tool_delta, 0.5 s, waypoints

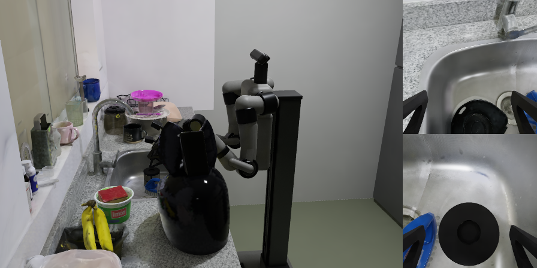R -257 842 1883, -64 76 -4, -7 0 100, 89. L -210 654 1569, -82 57 6, 8 0 100, 89. Base. Camera 821, 0 34 94, 100 0 0

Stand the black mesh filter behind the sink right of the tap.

R493504506499498501500 L500500500500500500499 B500500500
